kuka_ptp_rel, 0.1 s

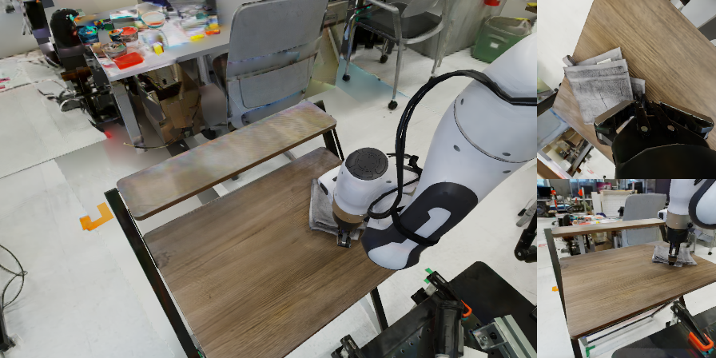R joints 8 35 -11 -126 -34 171 -12, 572 -20 23, 19 -19 -96, -69 67 -26, 10. Camera 219 407 775, 59 -35 -73, -50 -86 0

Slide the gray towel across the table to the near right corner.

PTP_REL {A1 -0.12, A2 -0.04, A3 0.11, A4 0.03, A5 -0.18, A6 -0.07, A7 0.15}
GRIP(0.1)
